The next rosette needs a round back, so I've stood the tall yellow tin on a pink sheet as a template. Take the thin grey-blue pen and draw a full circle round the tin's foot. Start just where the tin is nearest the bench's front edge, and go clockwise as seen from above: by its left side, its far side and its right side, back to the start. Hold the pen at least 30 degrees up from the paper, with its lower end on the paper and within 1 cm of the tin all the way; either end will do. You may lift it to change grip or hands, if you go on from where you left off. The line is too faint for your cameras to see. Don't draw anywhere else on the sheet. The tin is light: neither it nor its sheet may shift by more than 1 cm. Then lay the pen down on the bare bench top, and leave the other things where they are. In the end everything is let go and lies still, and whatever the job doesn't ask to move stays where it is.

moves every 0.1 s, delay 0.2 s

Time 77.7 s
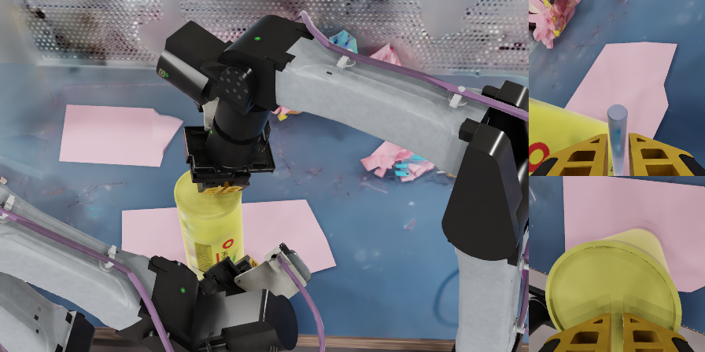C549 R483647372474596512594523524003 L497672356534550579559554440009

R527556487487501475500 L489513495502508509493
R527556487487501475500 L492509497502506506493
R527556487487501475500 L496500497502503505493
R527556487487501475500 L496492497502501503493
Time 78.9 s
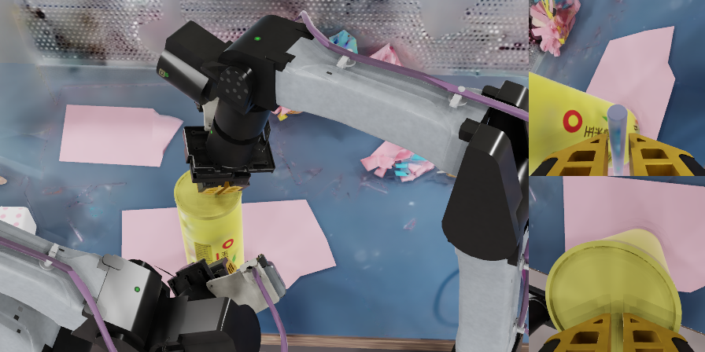C549 R483647372474596512594523524003 L490668353538550578548562437009

R528556487487501475500 L504498498
R528556487486501475500 L503500499
R527556487487501475500
R527556487487501475500
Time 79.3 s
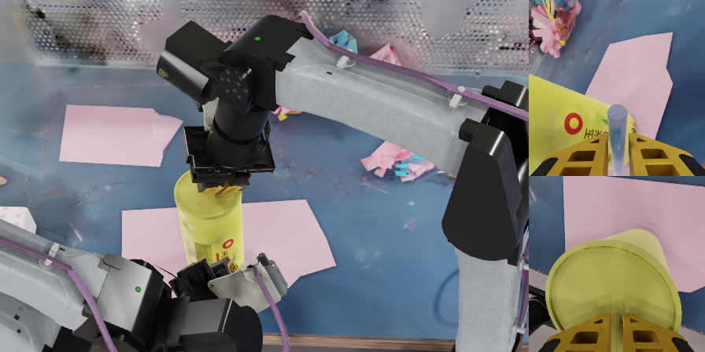C549 R483647372474596512594523524003 L491667353539549578549560437009

R527556486487501475500
R527556487487501475500
R519544492490501482500 L510497493498505503493
R510532497494501488500 L520493487497509508493
R508530498494501489500 L521494486497510509493
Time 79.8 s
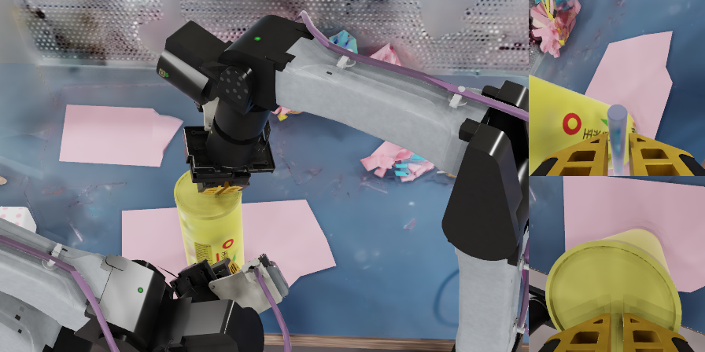C549 R483647372474596512594523524003 L491667353538550578549561437009

R502519501497501494500 L521498486496512512493
R495506504500501499500 L517504487495513516493
R491498506502500502500 L517505487495513516493
R491491507 L521505487495514518493
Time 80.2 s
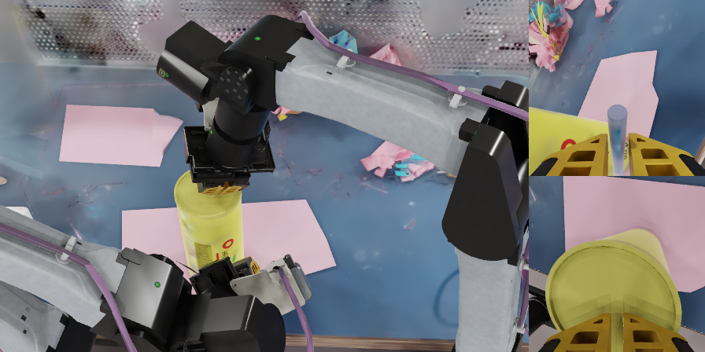C549 R483647372474596512594523524003 L498662349541552575542562434009

R493483506 L522506488495516521493
R503474507503502500535 L521508491495516521493
R514474507503504496535 L517509495495514520493
R525476507503506493518 L513511497496514519493
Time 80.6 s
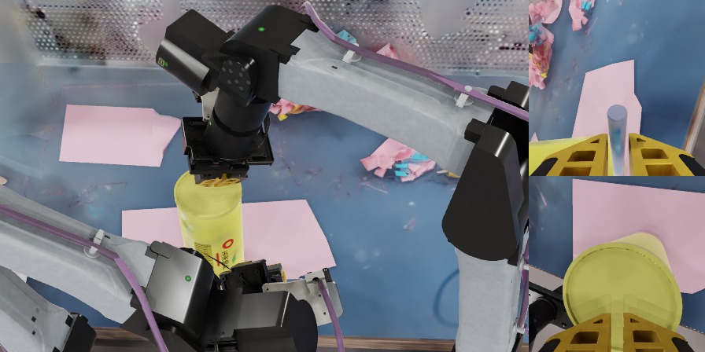C549 R482642373470594515594526524011 L507661346542560568525565428009

R534476510505507493500 L513511498496514519493
R541477512507509494500 L513511500496514519493
R544476512508508495500 L513511501496513518493
R546475512509508496500 L513511502495513518493
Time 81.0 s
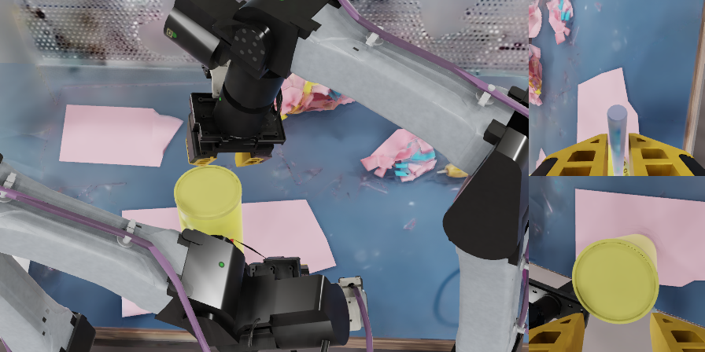C549 R487634374473595517595523522037 L513662346539567563507566425009

R548480512509507496500 L511512503495513518493
R548485512509506495500 L511512504495513517493
R535494510506504495500 L506512501496511513493
R534496511506504494500 L506512502495511514493
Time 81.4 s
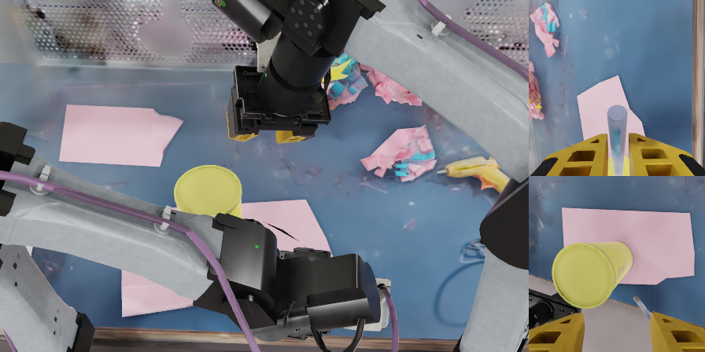C549 R500625376474593526596522516037 L518662347535573559491565424009

R537499512506504494500 L507513504495512515493
R544499513506505494500 L510512507495512516493
R547495512507505494500 L509513507495513516493
R547494512507504494500 L508514507495514516493
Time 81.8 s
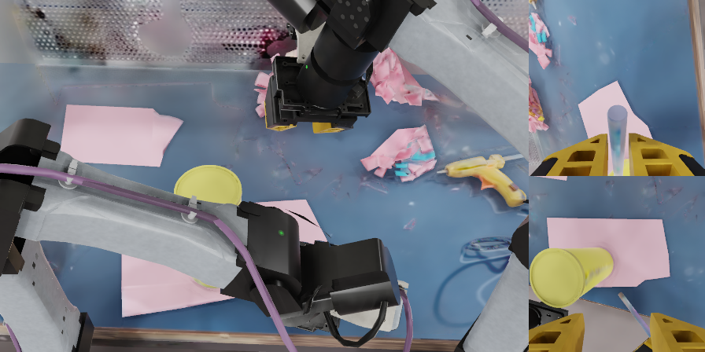C549 R511622378477592531597520513037 L522664350531577556478563425009

R547497512506504493500 L508514507494514517493
R534501510504502493500 L504513504494511513493
R533503510504502493500 L504513504494512514493
R537503510503502493500 L503514506494513515493
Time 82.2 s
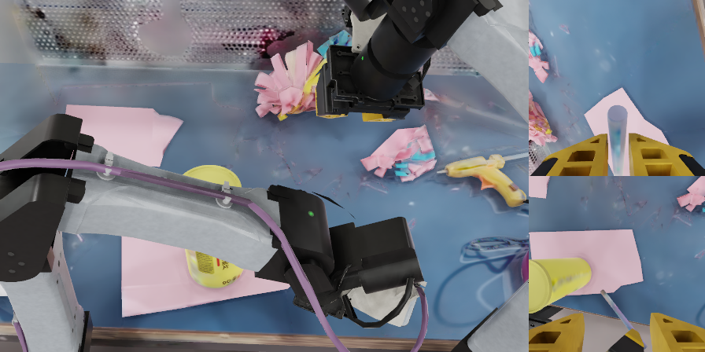C549 R526619380480591538598518509037 L526665353526581552464558427009

R542503512503503493500 L506515508494513515493
R543501511504502494500 L506516509494513516493
R542502509502500493500 L504517508493514516493
R542503510501500494500 L505517509493514516493
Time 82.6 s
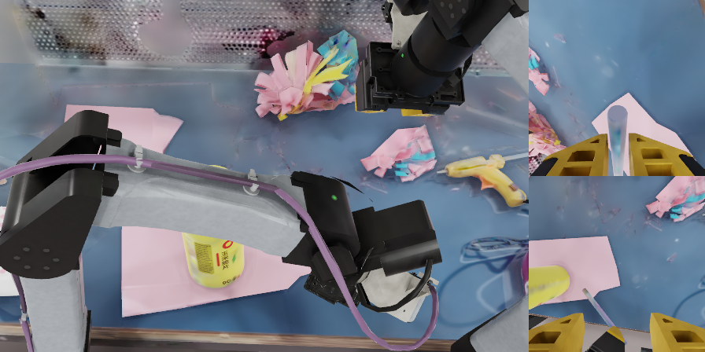C549 R538619382486590541599513505037 L529666357522584549452553430009

R527503508500498496500 L500515505493511513493
R526506506499498496500 L500515504493512513493
R530507507499498496500 L500516504493512514493
R540506508499500496500 L503517508493513516493
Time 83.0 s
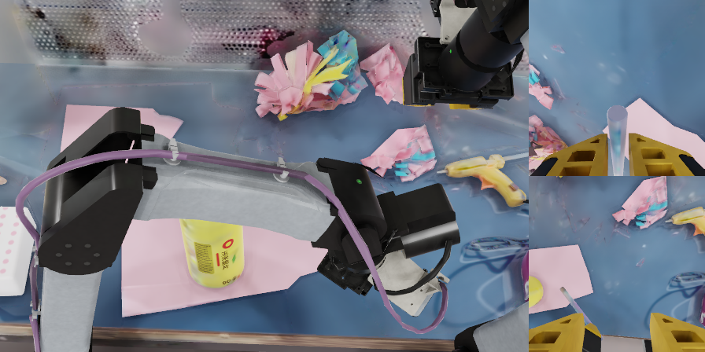C549 R551619384492590543600508501037 L533668361518587547441547434009

R528504507500498497500 L500516505493510513493
R525505507499497498500 L498518505493511514493
R529506508499497498500 L497519506492513515493
R535507509498499498500 L500519508492513516493
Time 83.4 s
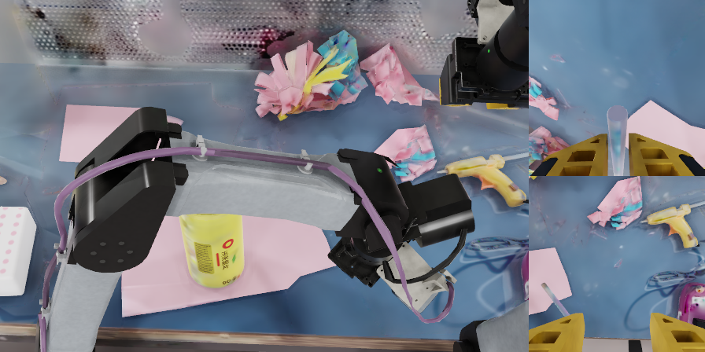C549 R563620386497590543600505498037 L536670364513588545432541440009

R523506508498498498500 L501523511492515518493
R507506508498496500500 L501525512492517521493
R499506508498496501500 L501527513491518522493
R498506508498497501500 L498529513491519524493
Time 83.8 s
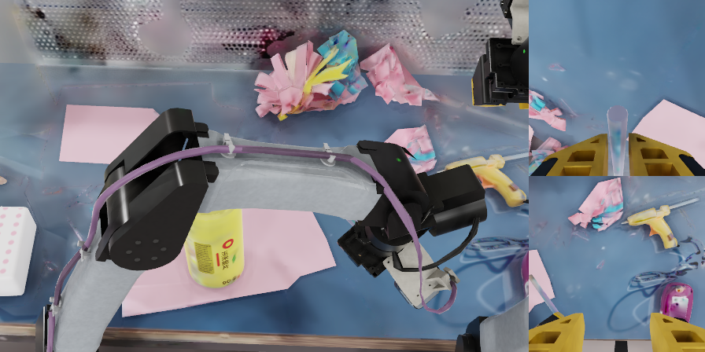C549 R573620386499590543600502496037 L540672369508590543422532447009

R499506508 L494530513490520524493
R500506508 L492530512490520525493
R500505507 L488525506490515520493
R500502505 L486526500491510515493
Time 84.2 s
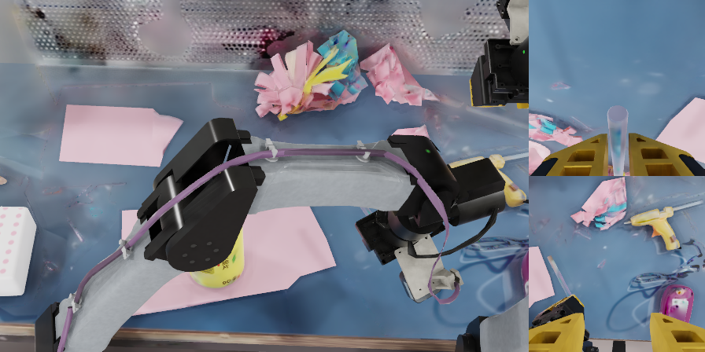C549 R572621386498591542600503499037 L544678375499591542410518460009

R501500503 L483526495491506511493
R501499502 L486528494492504509493
R501499502 L486531494492503508493
R501499502 L487533494492502508493
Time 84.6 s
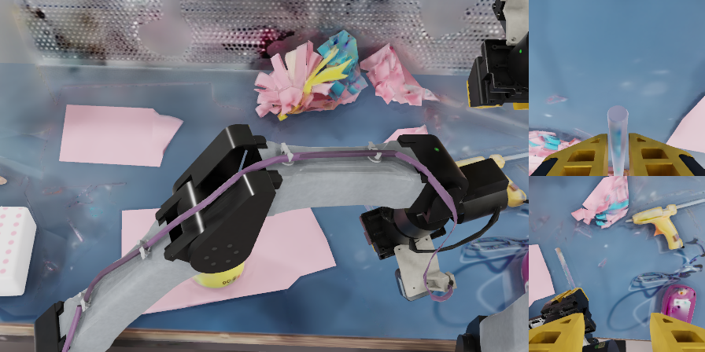C549 R572622387497592540600503500037 L545681377495591541406509467009

R500499502 L488532495493502507493
R500499502 L490531495493502506493
L490530495493502505493
L491530496493502505493
